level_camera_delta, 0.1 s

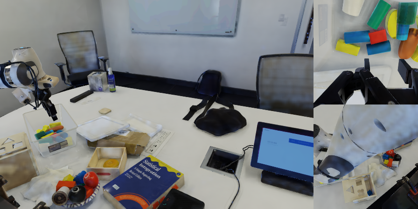R -531 491 902, 6 99 12, -69 -5 72, 50. Camera 631, -1 44 90, 100 3 0

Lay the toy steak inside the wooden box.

R456553554501514496501
